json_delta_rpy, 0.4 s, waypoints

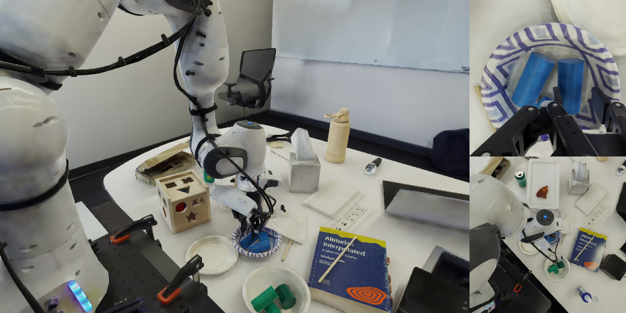R 467 -21 47, -1 -1 -100, -7 100 0, 36. Camera -21 -459 622, 63 64 -44, 70 -71 -2

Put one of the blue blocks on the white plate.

{"arm": {"position": {"x": 2.8, "y": 0.0, "z": -24.0}, "rotation": {"roll": 0.5, "pitch": -0.7, "yaw": -0.1}}}
